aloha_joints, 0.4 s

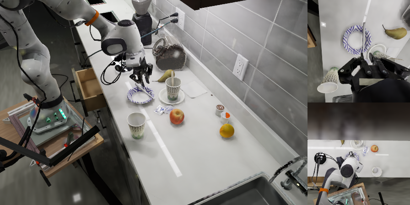R joints -27 -7 -8 -148 -1 153 61, 409 -279 128, 19 -12 -98, 98 -5 19, 29. Camera -191 -1013 876, 49 54 -68, 74 -67 0
[-0.466, -0.123, -0.139, -2.578, -0.023, 2.677, 1.060, 0.33]

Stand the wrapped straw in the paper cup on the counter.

[-0.411, -0.022, -0.177, -2.578, 0.281, 2.775, 0.788, 0.32]
